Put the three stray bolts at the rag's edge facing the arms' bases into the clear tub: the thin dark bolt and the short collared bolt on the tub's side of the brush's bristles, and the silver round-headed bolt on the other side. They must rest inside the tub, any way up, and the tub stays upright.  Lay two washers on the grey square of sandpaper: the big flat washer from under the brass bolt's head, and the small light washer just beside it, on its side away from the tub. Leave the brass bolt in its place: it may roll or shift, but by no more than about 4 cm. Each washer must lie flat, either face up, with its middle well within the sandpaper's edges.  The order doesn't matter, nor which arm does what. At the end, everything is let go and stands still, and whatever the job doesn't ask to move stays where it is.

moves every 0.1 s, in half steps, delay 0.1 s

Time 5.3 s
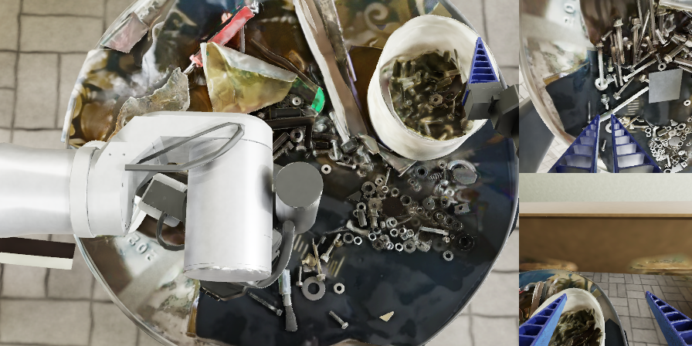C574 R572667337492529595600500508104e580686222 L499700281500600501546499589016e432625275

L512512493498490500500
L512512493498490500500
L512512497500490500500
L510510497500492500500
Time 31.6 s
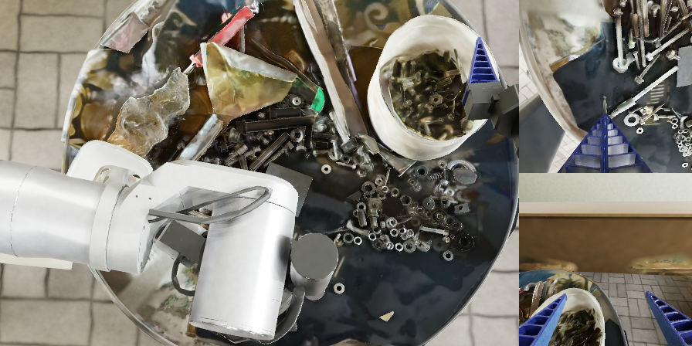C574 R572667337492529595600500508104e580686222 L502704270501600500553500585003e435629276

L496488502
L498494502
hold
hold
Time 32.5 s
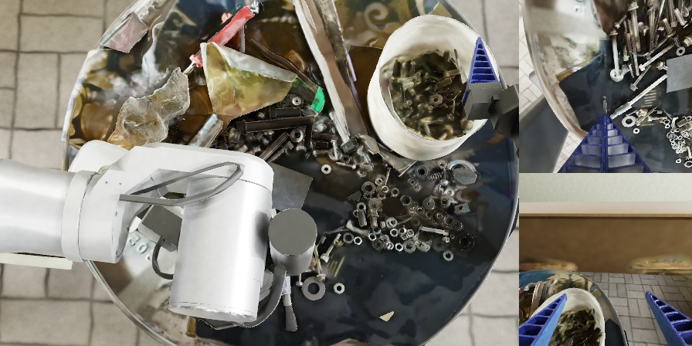C574 R572667337492529595600500508104e580686222 L497700274501600500555499584003e429626274

L444476537500502502498
L446476537
L448476537500502500498
L446478539
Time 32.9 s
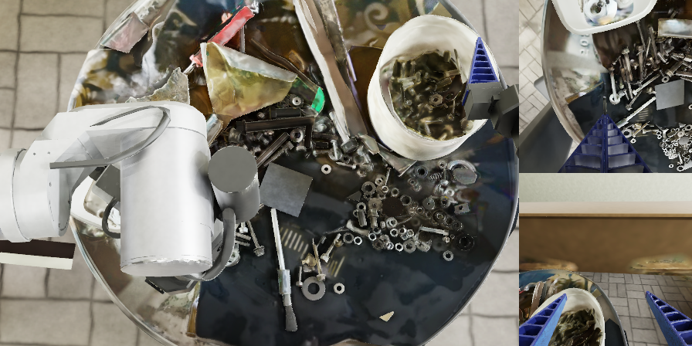C574 R572667337492529595600500508104e580686222 L485695282500600500557499582003e420622270

L444478539500502500498
L442480539
L442482539500502500498
L442484539
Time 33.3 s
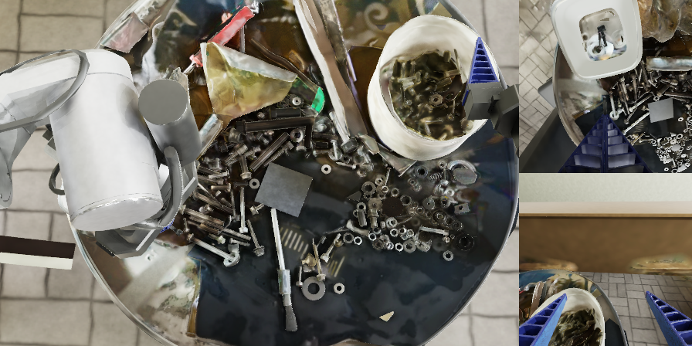C574 R572667337492529595600500508104e580686222 L474690290501600501559499580003e412619265

L440494540498502500498
L440504540498504500498
L442508539
L460532528
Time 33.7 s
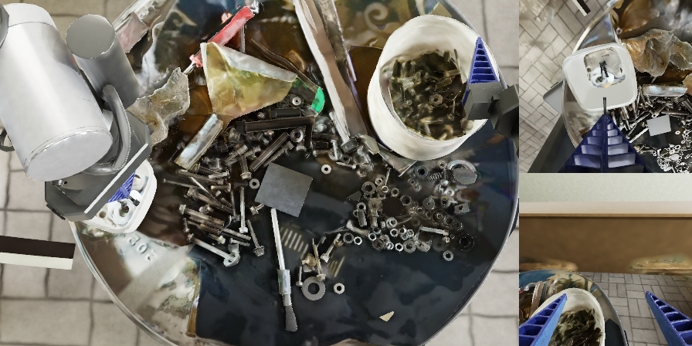C574 R572667337492529595600500508104e580686222 L462689298501600500562500578003e408618262

L475554518
L484556505
L492546502
L498538500
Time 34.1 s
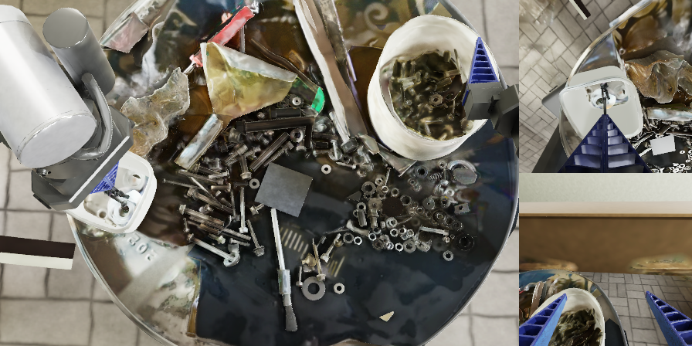C574 R572667337492529595600500508104e580686222 L457699302501600500561500579003e406622261

L498532498
L498526498
L500520500
L500512500
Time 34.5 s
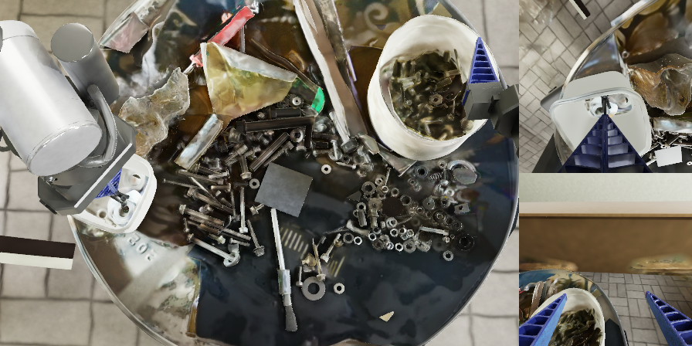C574 R572667337492529595600500508104e580686222 L457704302501600500561500579003e406624261

L500510500
L500512500
L500514500
L498514500
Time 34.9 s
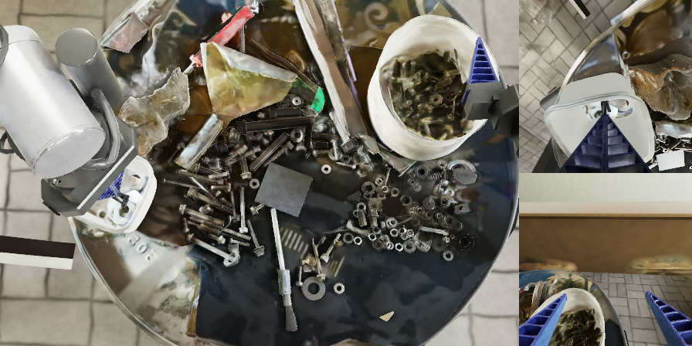C574 R572667337492529595600500508104e580686222 L457706302501600500561500579003e407625261

L498508500
L500506498500502500514
L500508500500502500514
L500506500500500500510
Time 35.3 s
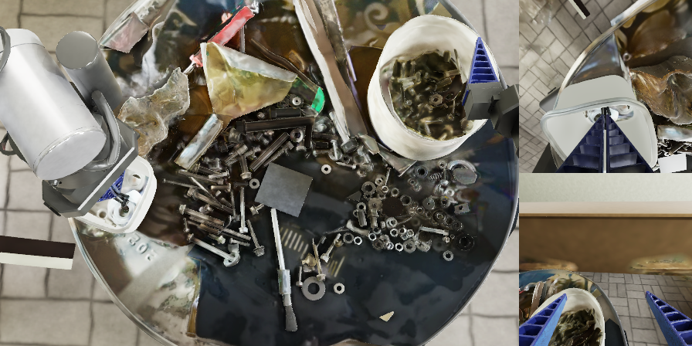C574 R572667337492529595600500508104e580686222 L456708302501600500562500579005e407626261

hold
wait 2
L500492500
L500482500
L500456500
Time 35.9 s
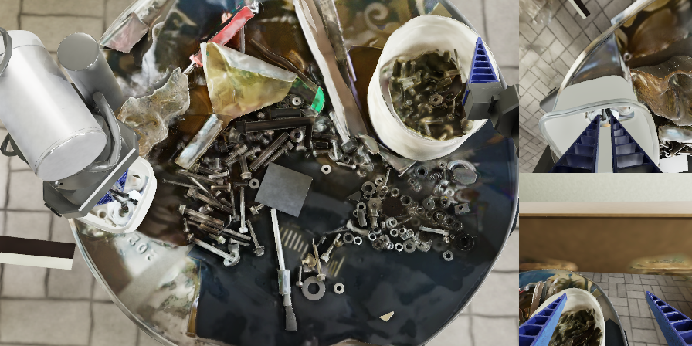C574 R572667337492529595600500508104e580686222 L456708302500600500562500579015e407626261

L502436500
L514416499
L524406493
L545438485502504500509
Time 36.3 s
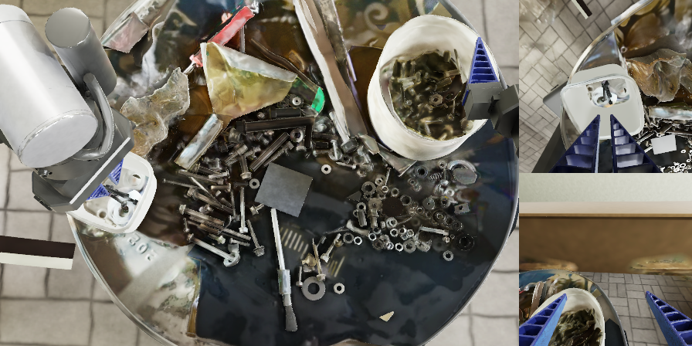C574 R572667337492529595600500508104e580686222 L458695301500600499561501579015e407621262

L561476478502506500509
L566494472500506500505
L563502474
L563512474500504500500
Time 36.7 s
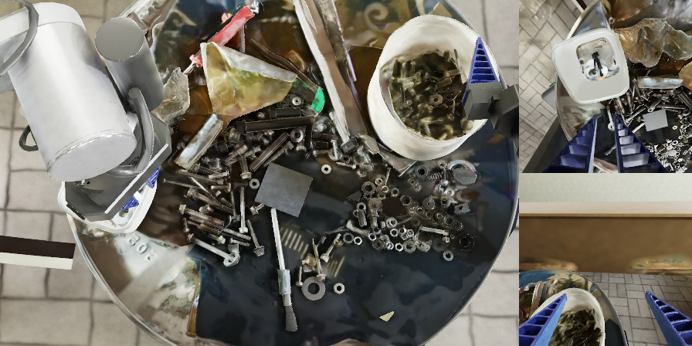C574 R572667337492529595600500508104e580686222 L470689297501600500563500578024e412619265

L563514474
L563516474500506500500
L563520474500506500500
L563522474
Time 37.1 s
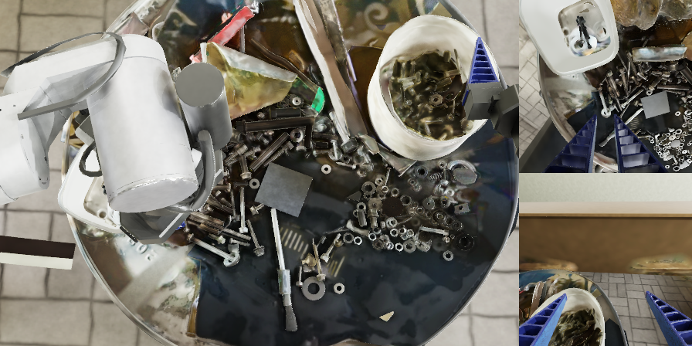C574 R572667337492529595600500508104e580686222 L483693291501600500564500576024e420622270

L563522476502504500500
L563522474
L563520474500504500500
L563520474
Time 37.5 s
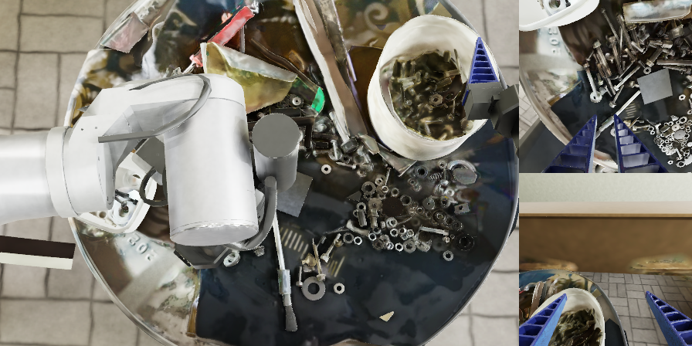C574 R572667337492529595600500508104e580686222 L494697287501600500566499576024e429625274

L563522476500504500500
L561522476
L561520476
L559520478500504500500
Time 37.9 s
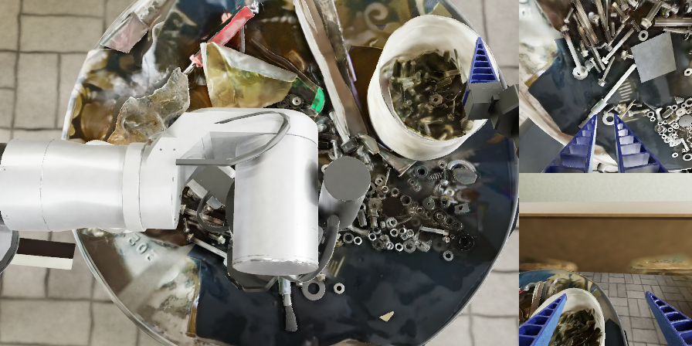C574 R572667337492529595600500508104e580686222 L509703280501600500568500574024e442629277

L551518481
L535512488
L527508490
L526508492
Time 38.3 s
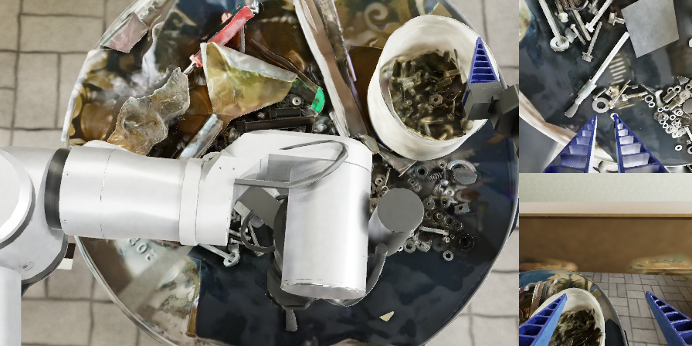C574 R572667337492529595600500508104e580686222 L518706277501600499569500573024e451631278

L526508492
L520506495502502500500
L516504495
L512504495
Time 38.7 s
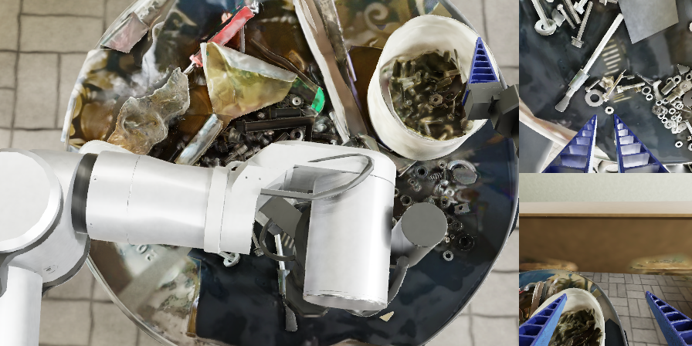C574 R572667337492529595600500508104e580686222 L523708275501600500569500572024e456632277

L508502500
L508502500
L510502497
L510502497
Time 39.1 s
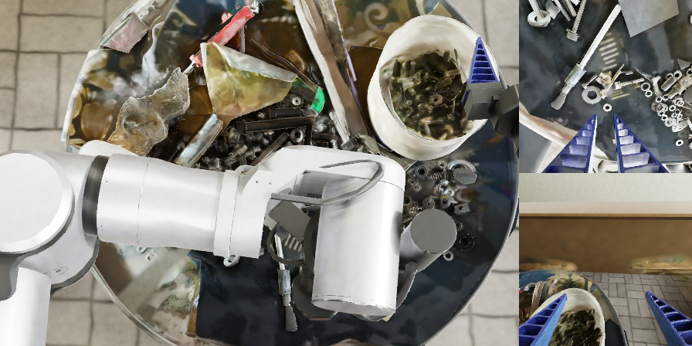C574 R572667337492529595600500508104e580686222 L524708274501600500569500572024e457633277

L510502499
L508500500
hold
hold
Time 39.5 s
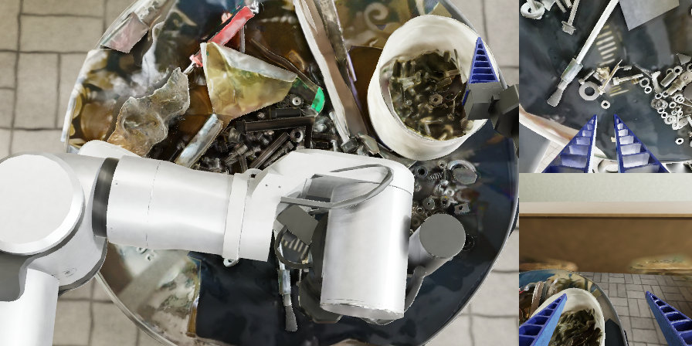C574 R572667337492529595600500508104e580686222 L526709274501600500570500572024e459633277

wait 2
L500508500
L498518500
L498524500
L498528498
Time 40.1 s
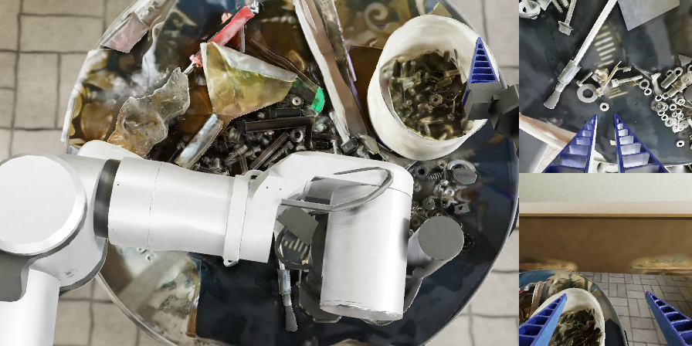C574 R572667337492529595600500508104e580686222 L526711274501600501569499572024e459634277

L500524498
L500518498
L500512500
L498508498
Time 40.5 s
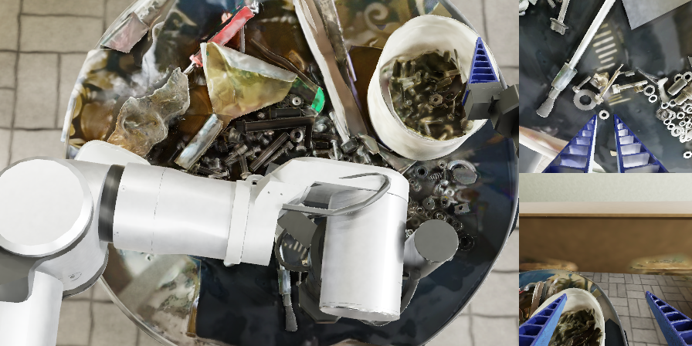C574 R572667337492529595600500508104e580686222 L526714274501600501569499572024e459636277

L498506498498502500482
L498504498498502500481
L500500500500500500491
hold
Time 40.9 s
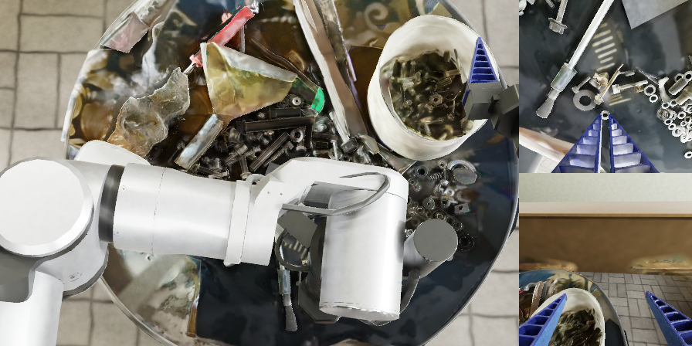C574 R572667337492529595600500508104e580686222 L526715274501600500570499572011e459636277

L500500500500500500495
L500500500500500500495
L500494500
L500486500
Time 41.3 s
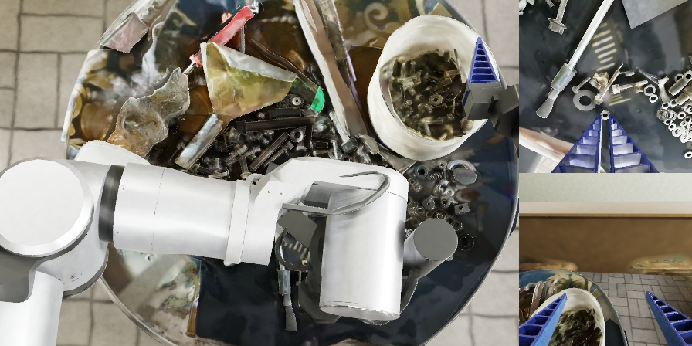C574 R572667337492529595600500508104e580686222 L526715274501600500570499571011e459636277

L498472500
L498460500
L500466500
L500478500
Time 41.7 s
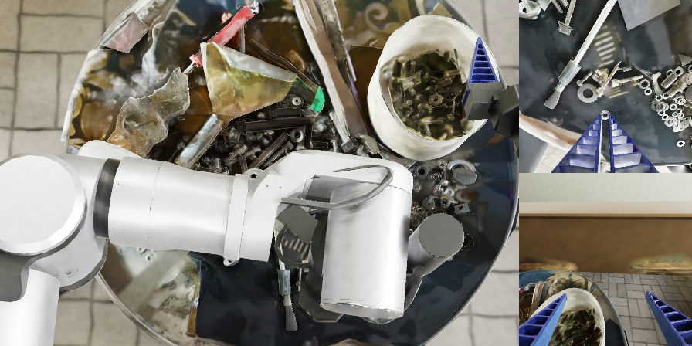C574 R572667337492529595600500508104e580686222 L527709274501600500570499572011e459633277

L498490498
L500496500
hold
hold
